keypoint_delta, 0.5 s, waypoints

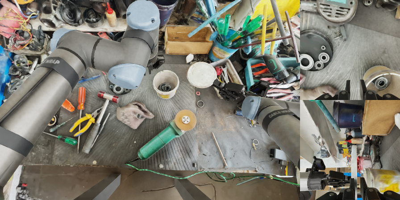R 255 648 239, -84 0 54, 0 100 -1, 13. L -14 642 288, 1 100 1, 97 -1 23, 18. Camera 793, 0 97 26, 100 0 0

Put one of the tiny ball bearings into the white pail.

R500500500500513500500487500 L408581529502502495492500501
